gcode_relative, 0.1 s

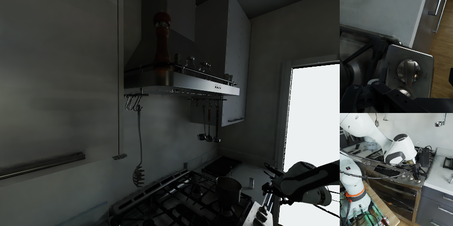R 412 -237 109, 48 -13 -87, -77 -54 -34, 86. Camera -6 688 703, 89 -45 -9, -45 -89 2

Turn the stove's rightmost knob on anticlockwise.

G91 G1 X0.1 Y0.5 Z-0.2 A0.0 B-0.2 C-0.1 S86.4
